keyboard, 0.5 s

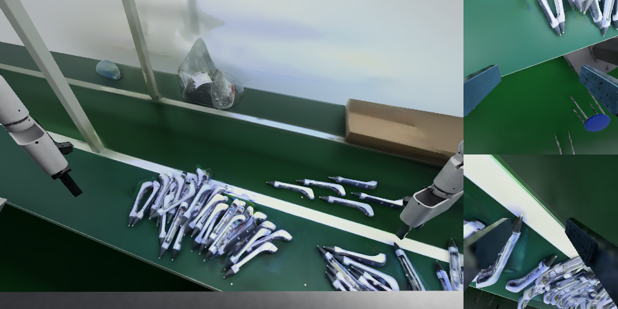R 549 649 301, 5 99 -12, 91 0 40, 63. L -432 472 351, 3 100 -6, 78 -6 -63, 94. Base. Camera 709, 0 72 69, 100 -1 0

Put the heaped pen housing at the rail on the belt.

R> a20 r1 s60 k1 e18 x2
